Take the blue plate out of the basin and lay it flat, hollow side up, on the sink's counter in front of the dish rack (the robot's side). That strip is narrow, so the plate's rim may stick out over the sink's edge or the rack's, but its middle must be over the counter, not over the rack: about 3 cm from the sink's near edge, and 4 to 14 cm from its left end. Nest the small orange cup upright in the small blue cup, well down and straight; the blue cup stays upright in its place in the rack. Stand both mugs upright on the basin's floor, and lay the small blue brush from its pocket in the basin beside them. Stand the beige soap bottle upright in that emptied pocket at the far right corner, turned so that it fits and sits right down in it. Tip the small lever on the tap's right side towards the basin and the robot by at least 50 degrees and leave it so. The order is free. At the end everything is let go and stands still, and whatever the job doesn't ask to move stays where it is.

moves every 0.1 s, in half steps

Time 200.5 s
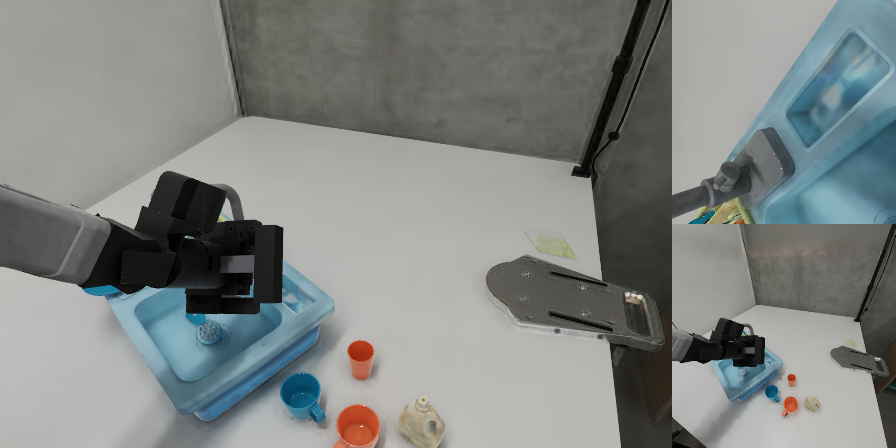C535 R454603369525568569494572431071

R505476529529528544500
R507476528530528543500
R508476527529528544500
R508476527531528544500
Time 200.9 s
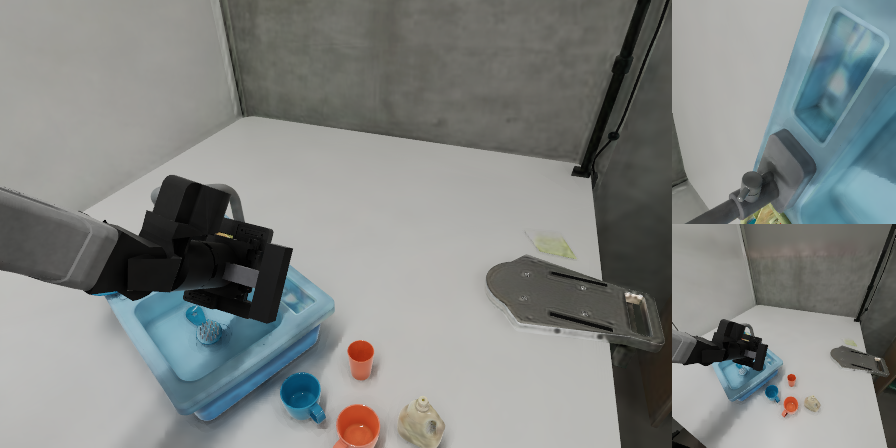C535 R455600373524564573470576442071

R506482519523520533500
R502488512517510523500
R500492504510504515500
R499496503508500510500
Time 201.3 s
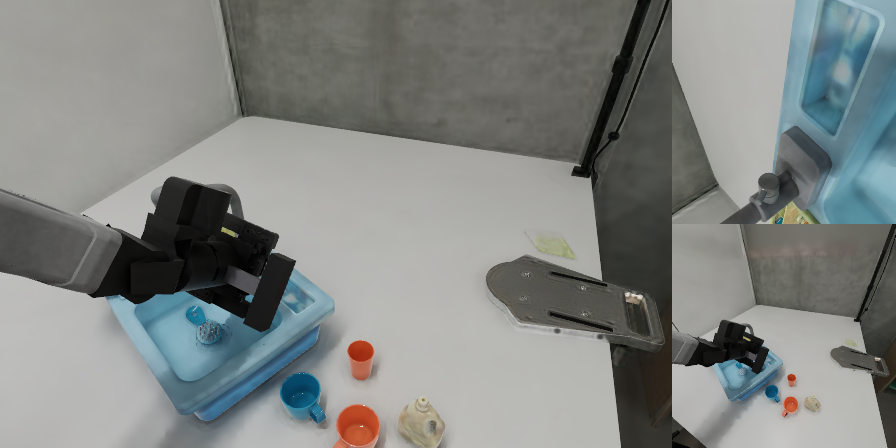C535 R456599375523562575459576450071

R498500501506498506500
R498500501506498506500
R497500499505498504500
hold
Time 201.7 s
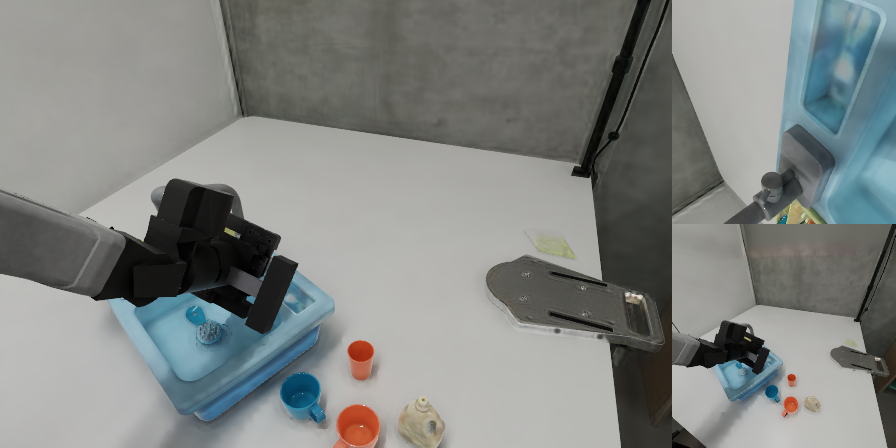C535 R456598375522560577458577452071

R496502497
R496506497
R497508495
R497510495
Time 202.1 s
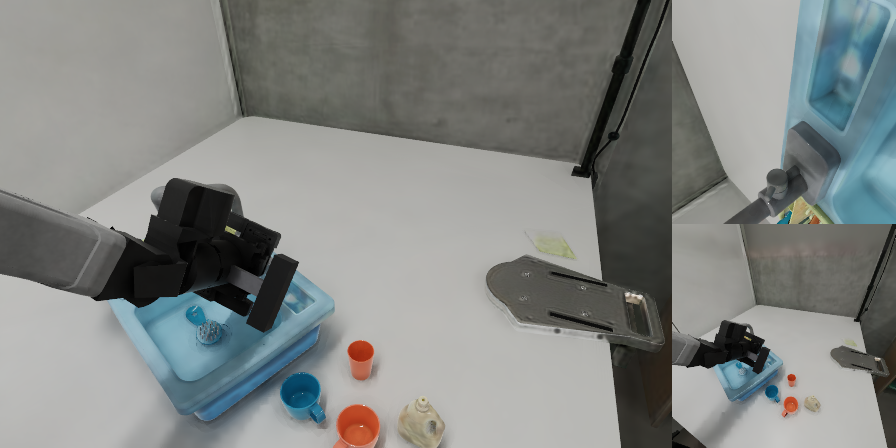C535 R456597376521559578458577453071

R497510495
R497516504
R498524513
R503530521
R506524531
